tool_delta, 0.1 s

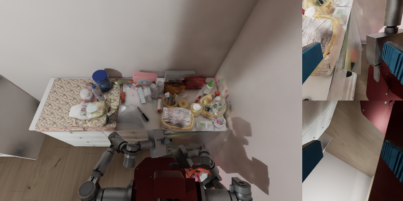R 101 1147 132, -69 72 -5, 47 39 -79, 74. L 96 901 212, 67 70 26, 17 20 -96, 74. Camera 1128, -2 88 48, 100 2 0

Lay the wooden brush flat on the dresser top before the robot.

R488501493497498498501 L500500500
